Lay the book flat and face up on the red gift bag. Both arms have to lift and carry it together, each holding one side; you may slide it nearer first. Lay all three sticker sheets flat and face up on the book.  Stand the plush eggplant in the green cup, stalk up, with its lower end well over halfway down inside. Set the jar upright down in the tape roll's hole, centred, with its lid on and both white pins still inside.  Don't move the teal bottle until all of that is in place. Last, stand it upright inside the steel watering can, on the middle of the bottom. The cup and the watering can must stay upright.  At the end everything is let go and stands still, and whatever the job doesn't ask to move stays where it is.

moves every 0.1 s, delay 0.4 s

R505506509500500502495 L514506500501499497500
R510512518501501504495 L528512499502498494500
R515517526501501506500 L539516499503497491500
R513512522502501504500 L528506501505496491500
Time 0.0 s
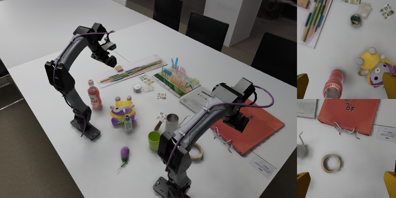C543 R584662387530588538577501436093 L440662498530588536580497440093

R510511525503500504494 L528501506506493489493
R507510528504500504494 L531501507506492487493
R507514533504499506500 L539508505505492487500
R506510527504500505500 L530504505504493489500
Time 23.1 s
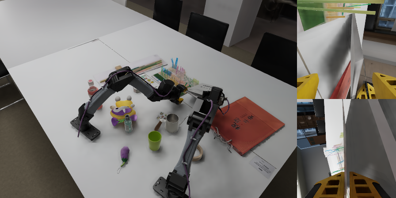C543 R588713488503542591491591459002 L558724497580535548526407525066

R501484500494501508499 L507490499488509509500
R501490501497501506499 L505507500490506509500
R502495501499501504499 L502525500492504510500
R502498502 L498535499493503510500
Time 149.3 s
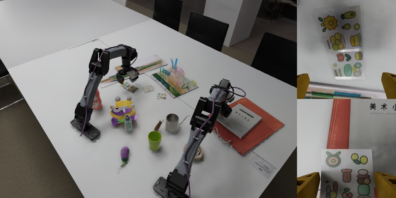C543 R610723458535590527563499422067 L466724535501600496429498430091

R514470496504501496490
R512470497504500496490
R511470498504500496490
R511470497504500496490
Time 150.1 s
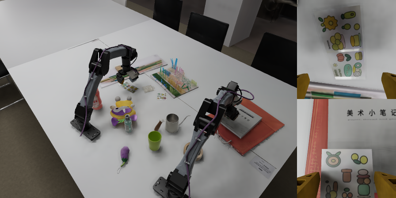C543 R618723452536590525560499420067 L466724535501600496429498430091

R505470502504499496490
R505470502504499496490
R505471502504499496490
R505471503504500496490
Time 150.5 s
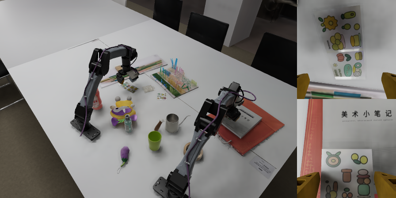C543 R620723451536590525559499419067 L466724535501600496429498430091

R504471503504500496490
R504472504505500496490
R503477503504500496490
R502482502503500497490
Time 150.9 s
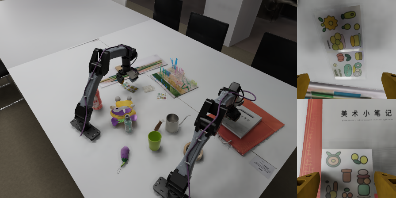C543 R620723450536590525559498420067 L466724535501600496429498430091

R502490501
R501498501
R501502500
R501503500
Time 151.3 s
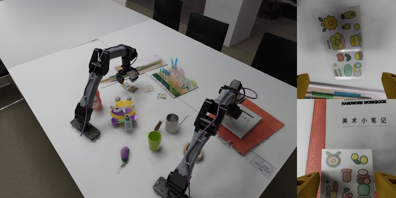C543 R620719451538589527560499420067 L466724535501600496429498430091

R501502500
R501502500
R501502500
R501502500
R501502500
R501502500
R501502500
R504513503
R507522506
R509529508
R510534509
R510539508
R509536507
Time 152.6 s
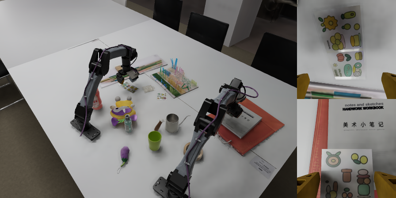C543 R621716452539587529560500420067 L466724535501600496429498430091

R507530507
R506525506
R504525506
R503528505
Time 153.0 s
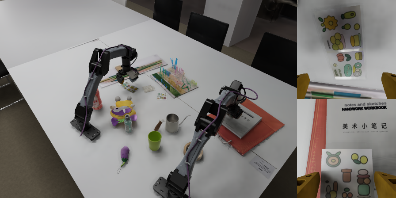C543 R623720453539587529559500420067 L466724535501600496429498430091

R502532503
R500534501497500502490
R499534499497500503490
R498533498496500503490
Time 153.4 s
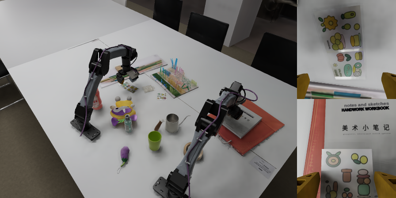C543 R624722454540586530559500420067 L466724535501600496429498430091

R498532498496500503490
R498532498496500503490
R498532498496500503490
R498528497497500503490
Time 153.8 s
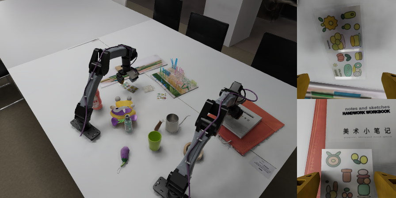C543 R625722455541586531559501420067 L466724535501600496429498430091

R498518497
R499506499
R501498502
R501497502
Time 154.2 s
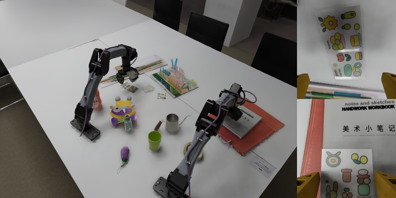C543 R625727455540587529559500420067 L466724535501600496429498430091

R500498500
hold
hold
R499498500
